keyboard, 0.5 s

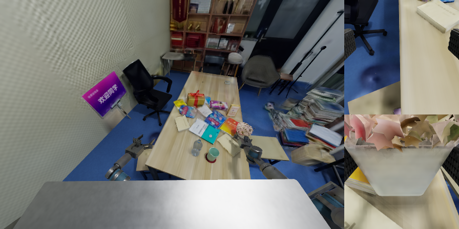R 636 855 564, 36 42 83, 92 0 -39, 73. L -180 737 456, 31 46 83, 94 0 -35, 92. Base. Camera 947, 0 72 69, 100 0 0

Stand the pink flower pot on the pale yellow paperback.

R> a99 f5 s53 q7 x7 B 0 0 -0.1
